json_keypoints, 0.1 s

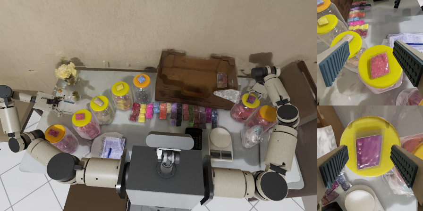R 576 -551 252, 19 -12 -97, -49 -87 1, 56. L 352 544 315, 16 -77 -61, -98 -5 -19, 57. Camera -172 32 1280, 52 2 -86, 8 -100 2
{"right": {"points": [553.7, -537.4, 369.1, 595.0, -518.0, 251.7, 557.8, -584.8, 252.5]}, "left": {"points": [333.3, 637.1, 388.3, 314.2, 542.3, 307.5, 389.6, 546.0, 321.9]}}

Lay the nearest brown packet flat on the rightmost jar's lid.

{"right": {"points": [553.4, -532.7, 371.2, 595.0, -513.1, 253.8, 557.5, -580.3, 254.6]}, "left": {"points": [333.3, 637.1, 388.1, 313.9, 542.3, 307.3, 390.0, 546.1, 321.7]}}
